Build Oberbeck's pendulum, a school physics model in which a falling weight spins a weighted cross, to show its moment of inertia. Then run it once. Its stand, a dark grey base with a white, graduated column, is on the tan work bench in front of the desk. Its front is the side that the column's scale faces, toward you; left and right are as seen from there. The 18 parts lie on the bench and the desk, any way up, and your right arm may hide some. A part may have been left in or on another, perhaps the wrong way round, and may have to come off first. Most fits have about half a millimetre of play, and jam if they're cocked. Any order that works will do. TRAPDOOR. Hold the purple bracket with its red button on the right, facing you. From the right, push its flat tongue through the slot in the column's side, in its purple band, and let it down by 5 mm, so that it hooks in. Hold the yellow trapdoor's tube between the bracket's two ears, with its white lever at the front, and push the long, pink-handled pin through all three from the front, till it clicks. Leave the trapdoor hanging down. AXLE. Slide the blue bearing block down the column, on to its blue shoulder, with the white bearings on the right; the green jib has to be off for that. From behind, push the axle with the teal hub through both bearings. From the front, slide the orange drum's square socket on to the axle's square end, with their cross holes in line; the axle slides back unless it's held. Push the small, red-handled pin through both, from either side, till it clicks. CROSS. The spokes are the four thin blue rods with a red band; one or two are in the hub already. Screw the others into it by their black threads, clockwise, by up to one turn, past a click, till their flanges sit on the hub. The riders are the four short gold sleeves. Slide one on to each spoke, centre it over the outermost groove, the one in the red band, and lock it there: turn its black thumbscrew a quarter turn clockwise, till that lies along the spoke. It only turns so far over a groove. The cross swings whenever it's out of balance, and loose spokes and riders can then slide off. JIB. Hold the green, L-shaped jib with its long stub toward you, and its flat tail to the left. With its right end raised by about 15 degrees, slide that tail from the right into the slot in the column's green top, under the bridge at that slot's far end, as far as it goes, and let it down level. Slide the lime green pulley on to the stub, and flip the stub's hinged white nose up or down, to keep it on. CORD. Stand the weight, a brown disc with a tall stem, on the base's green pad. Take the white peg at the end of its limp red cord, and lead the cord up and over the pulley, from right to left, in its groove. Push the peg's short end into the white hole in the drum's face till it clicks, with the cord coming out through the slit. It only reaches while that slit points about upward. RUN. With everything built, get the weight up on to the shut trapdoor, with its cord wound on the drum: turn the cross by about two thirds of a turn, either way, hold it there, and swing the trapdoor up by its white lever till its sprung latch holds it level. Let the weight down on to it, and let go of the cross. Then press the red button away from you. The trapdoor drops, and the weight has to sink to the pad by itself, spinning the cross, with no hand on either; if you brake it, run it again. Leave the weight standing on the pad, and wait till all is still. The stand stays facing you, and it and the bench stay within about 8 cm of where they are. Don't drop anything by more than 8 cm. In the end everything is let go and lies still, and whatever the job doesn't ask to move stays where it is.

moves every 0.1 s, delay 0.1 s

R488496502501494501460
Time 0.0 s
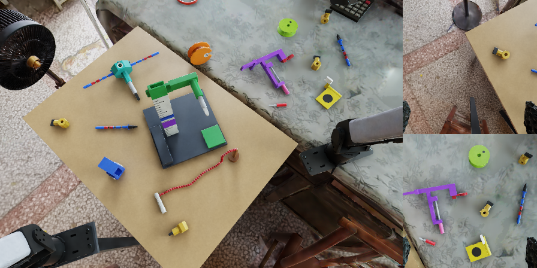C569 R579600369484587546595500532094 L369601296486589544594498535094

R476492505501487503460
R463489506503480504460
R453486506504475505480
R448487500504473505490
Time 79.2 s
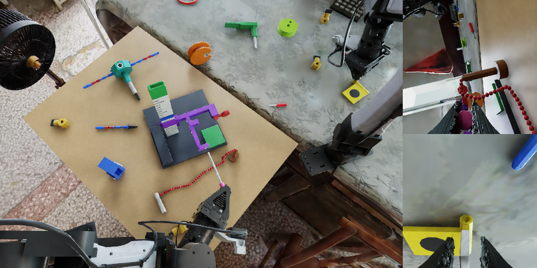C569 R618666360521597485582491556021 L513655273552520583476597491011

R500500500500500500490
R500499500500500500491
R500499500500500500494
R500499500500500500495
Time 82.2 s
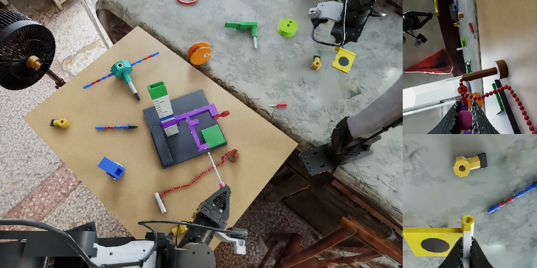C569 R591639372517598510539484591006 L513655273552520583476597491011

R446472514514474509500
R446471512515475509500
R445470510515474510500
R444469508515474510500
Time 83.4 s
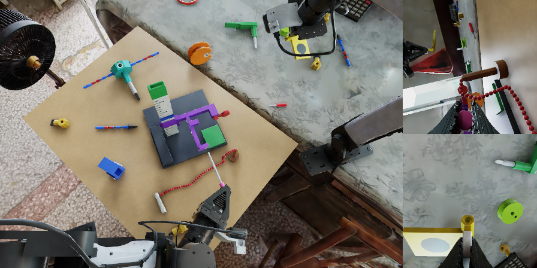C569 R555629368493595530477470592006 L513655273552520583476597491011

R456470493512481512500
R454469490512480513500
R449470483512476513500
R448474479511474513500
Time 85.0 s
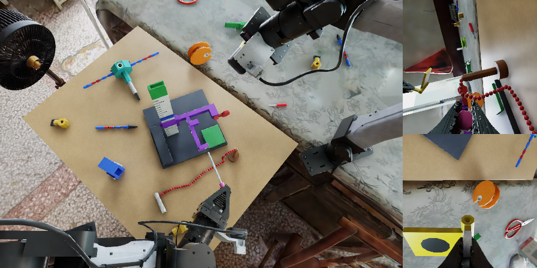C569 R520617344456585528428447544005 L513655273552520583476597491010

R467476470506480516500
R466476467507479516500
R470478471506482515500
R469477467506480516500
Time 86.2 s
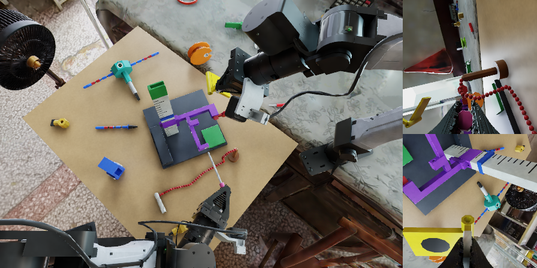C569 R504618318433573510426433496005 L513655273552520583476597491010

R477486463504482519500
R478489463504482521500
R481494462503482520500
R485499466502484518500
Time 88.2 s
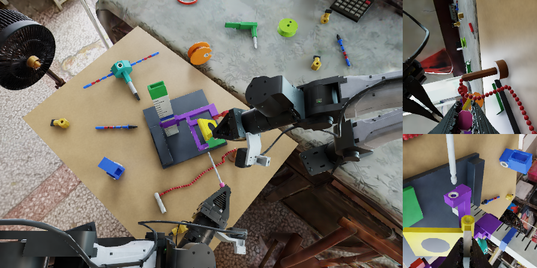C569 R504644303426567497436427474006 L513655273552520583476597491010

R492492496498499507500
R490487496498499508500
R490487496498499508500
R490487495498499508500
R490487495498499508500
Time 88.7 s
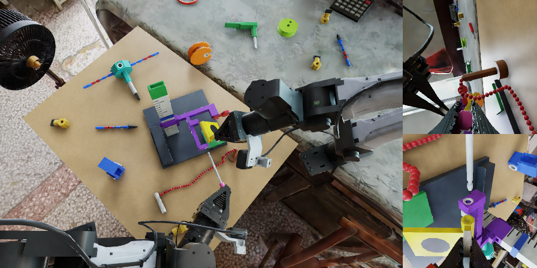C569 R505646303426567497436428474005 L513655273552520583476597491010

R490488496498499508500
R492490496498499506500
R494491496498499505500
R496494496498499503500
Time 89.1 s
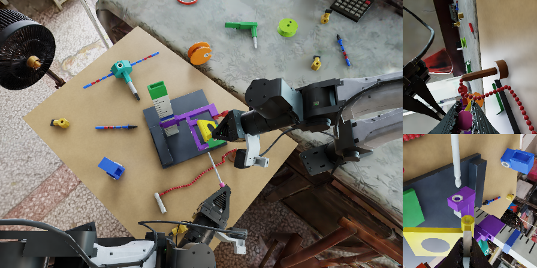C569 R503644303423563497439425475005 L513655273552520583476597491010

R498496496
R500498496
R500499498
R500500499
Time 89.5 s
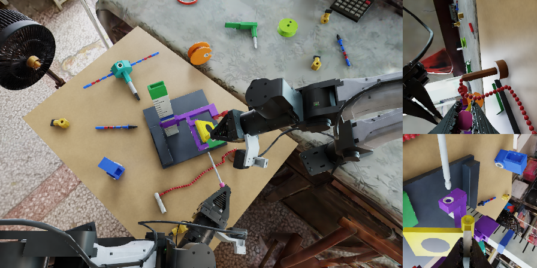C569 R502643302422562495441423475005 L513655273552520583476597491010

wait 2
R501502500
R500504500501500501500
R500507501
R500508501
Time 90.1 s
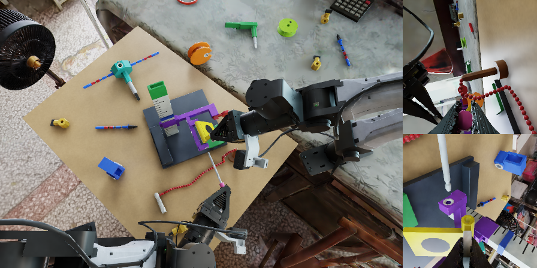C569 R502644301422562495441423475005 L513655273552520583476597491010

R499505501
R499503501
R499503501
R500504501
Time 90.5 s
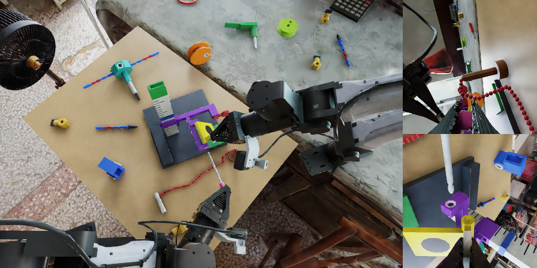C569 R502644301421561495442422475005 L513655273552520583476597491010

R500505501
R501505501
R501505501
R500504501
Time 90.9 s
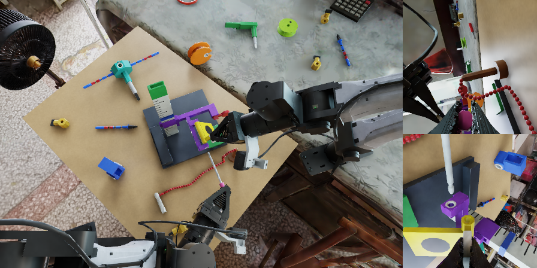C569 R502645301421561495442423475005 L513655273552520583476597491010

R500502501
hold
hold
hold
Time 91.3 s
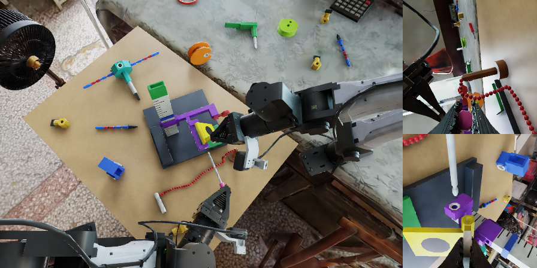C569 R502645301421562495441423475005 L513655273552520583476597491010

R500502502501501501500
R500504502502502501500
R500504502
R499501503
R500501504
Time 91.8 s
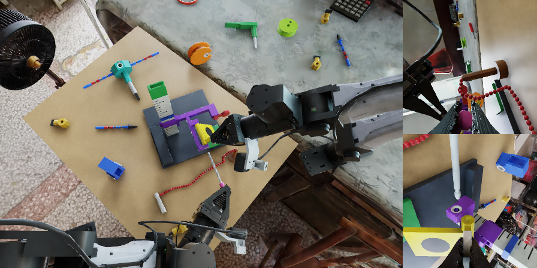C569 R502646301421561495442422474005 L513655273552520583476597491010

R500501504
R500501504
R500501504
R500501503
R500501503
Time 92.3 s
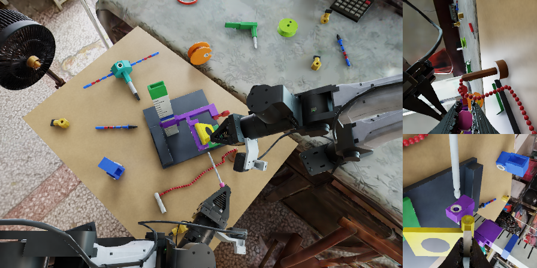C569 R502646301420561496442422474005 L513655273552520583476597491010

R500501502
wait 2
R501502501
R502503501499500499500
R503505501
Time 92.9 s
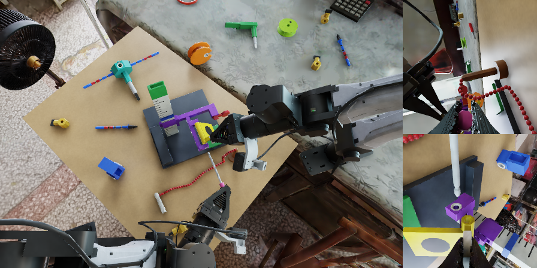C569 R502646302421561497442423474005 L513655273552520583476597491010

R503505500499500498500
R504507499499499497500
R505508499498499497500
R505508499498499496500
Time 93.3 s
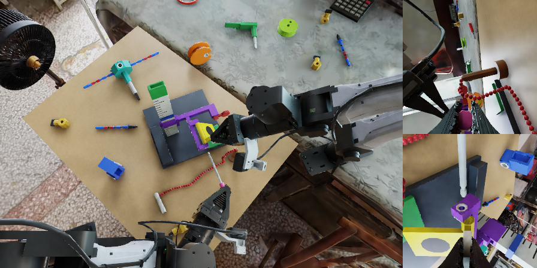C569 R502647302421561497441423474005 L513655273552520583476597491010

R505508498498499497500
R504509498498499497500
R501507498499499499500
R498504498499499502500
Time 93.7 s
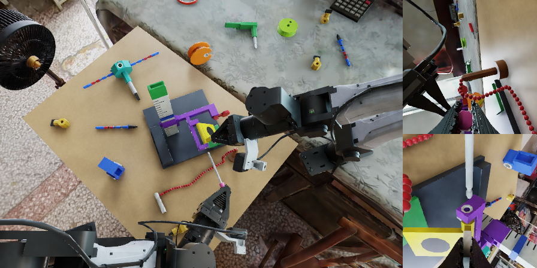C569 R503649302422563498440424474005 L513655273552520583476597491010

R498501498
R498498499499499503500
R497496499
R498496499
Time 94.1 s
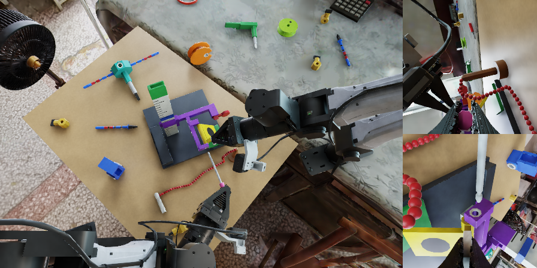C569 R503650302422562498440424474005 L513655273552520583476597491010

R498496499
R498497499
R498497498
R498497498
R498497498
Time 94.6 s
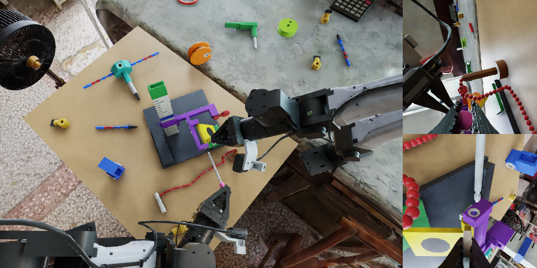C569 R502650302421562498441424474005 L513655273552520583476597491010

R499498498
hold
hold
hold
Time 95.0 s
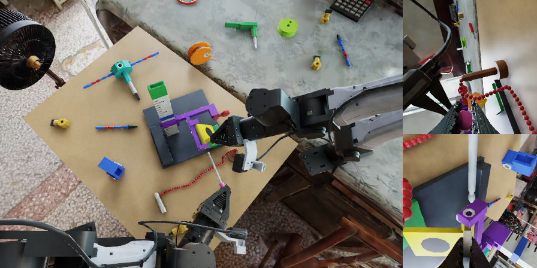C569 R502649302421561497442423474005 L513655273552520583476597491010

L500500502
L499501504
L498501507
L497501509
L497501506
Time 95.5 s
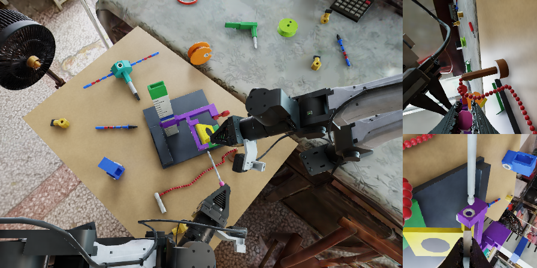C569 R502649302421561497442423474005 L512655275551520583476597491010

L498501503
L498501501
L498501501
L498501501
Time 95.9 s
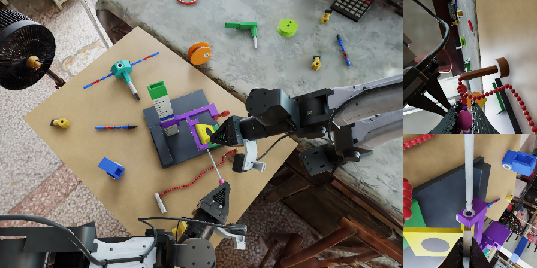C569 R502649302421561497442423474005 L512656275552521583475597491010

L498501501
L497501501
L497501501
L497502500
L498502500
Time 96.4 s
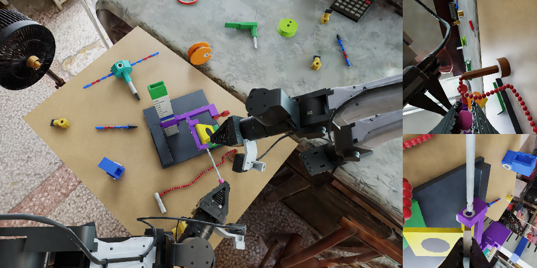C569 R502649302421561497442423474005 L512655275552520583476597491010

hold
hold
hold
hold
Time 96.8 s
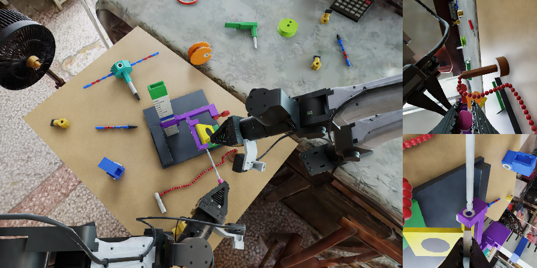C569 R502649302421561497442423474005 L512656275552520583476597491010

L499500502
L498500504
L499500504
L500499503
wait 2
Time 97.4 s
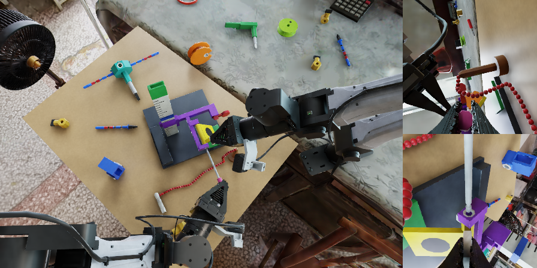C569 R502649302421561497442423474005 L511656276552520583476597491010

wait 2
L500498501
L500498502
L498496503
L497495504500498499491
L495495505500497499491
L494495507500496499491
L493493508500496499491
L492491510501495499491
L491491512501495499491
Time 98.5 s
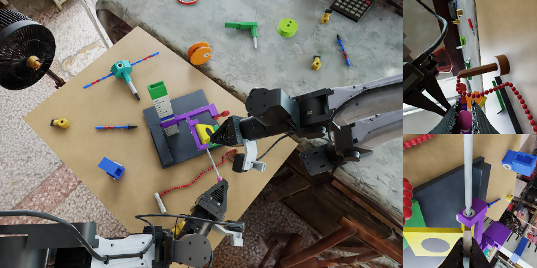C569 R502649302421561497442423474005 L511656277552520583476597492010

L490490514501495498491
L491491512500496498491
L492491510500497498491
L492491511500497499491
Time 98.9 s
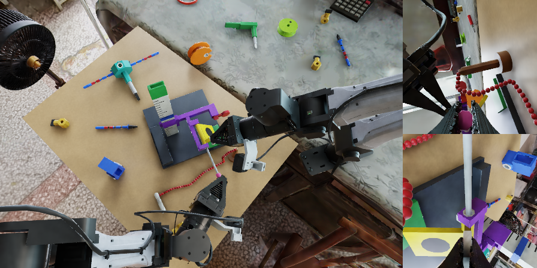C569 R502649302421561497442423475005 L510656279551520584476597491010

L491491514
L491491514500497498491
L490491515500497498491
L491491513500497498491
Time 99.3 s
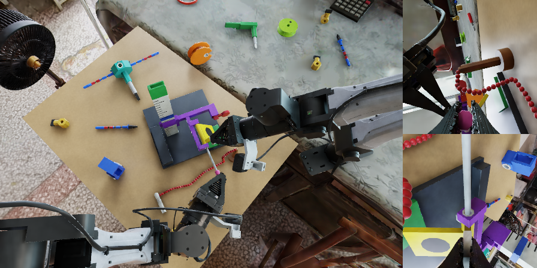C569 R502649302421561497442423475005 L510656281551520584476597492010

L491491513500497499491
L491491514500497499491
L490491515500497499491
L491491515500497499491
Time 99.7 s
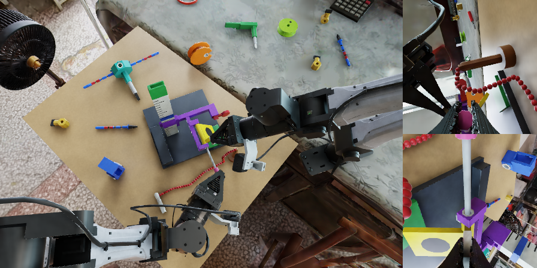C569 R502649302421561497442423475005 L509656283551520583476597492010

L491491515500497499491
L490491515501497498491
L491491515501497498491
L491491515500497498491
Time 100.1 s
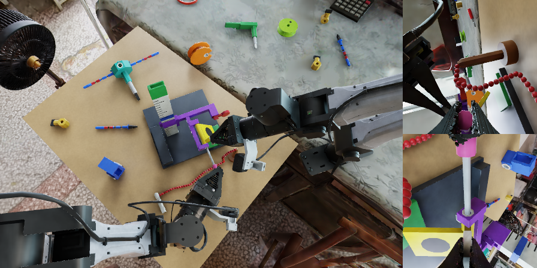C569 R502649302420561497442422475005 L508655285552520583476597492010

L491491515500497499491
L491491514500497499491
L490491516500497499491
L490491516501496499491
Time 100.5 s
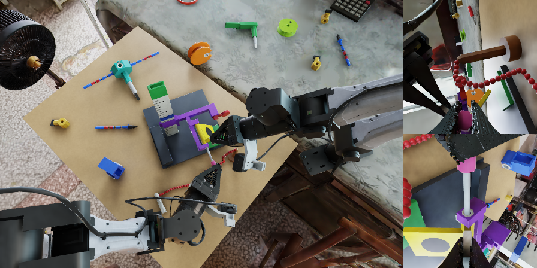C569 R502649302420561497442422475005 L507655287552520583476597492010

L491491515501496499491
L490491516501496499491
L490491517501496499491
L490491518500496498491
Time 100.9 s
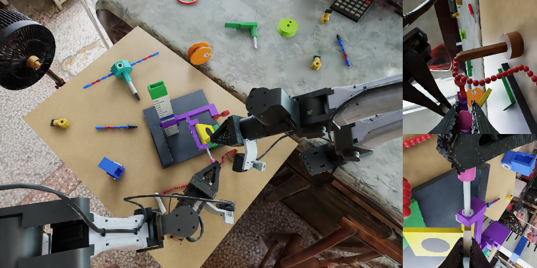C569 R502649302420561497442422475005 L507655289552520583476597492010

L489491519500496499491
L488491521500496499491
L500500500500500500491
L500500500
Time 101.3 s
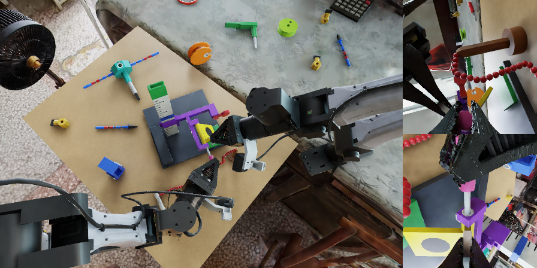C569 R502649302420561497442422475005 L506655291553520583476597492010

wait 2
L498499501
L496498502500498500491
L494497504501497500491
L493496506501496500491
L491495508501496499491
L490494510501495499491
L489493512501494499491
L487492515501493499491
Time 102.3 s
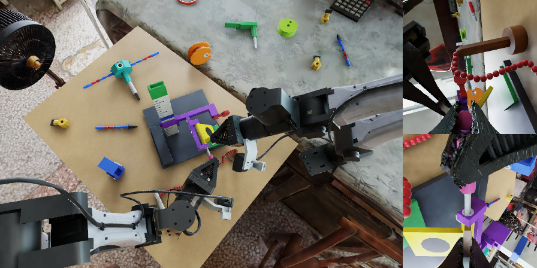C569 R502649302420561497442422475005 L506655291553520582476597492010

L487492515502493499491
L488491516501494499491
L488491517501495499491
L488490519501495499491
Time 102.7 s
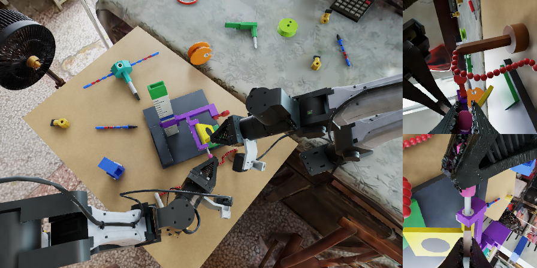C569 R502649302421561497442423475005 L505655292553520582476597492010

L487490520501495499491
L488490518501495499491
L487490518501494499491
L486490519502493499491
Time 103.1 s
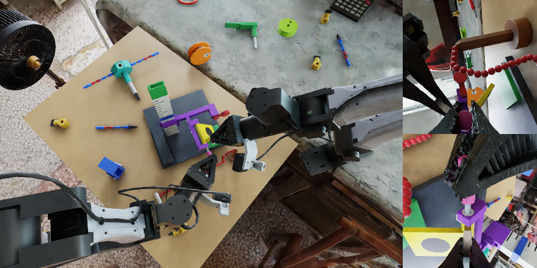C569 R502649302421561497442423475005 L505655293553520582476597492010

L484490521502492499491
L482489523502491499491
L480489525502489499491
L477489527502488499491
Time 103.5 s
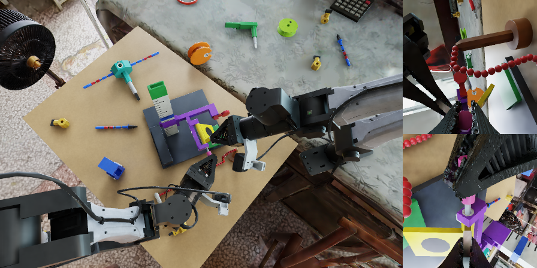C569 R502649302421561497442423475005 L505655293554520582477597492010

L476489528502487499491
L474489529502485499491
L472489531502484499491
L472489531503484500491
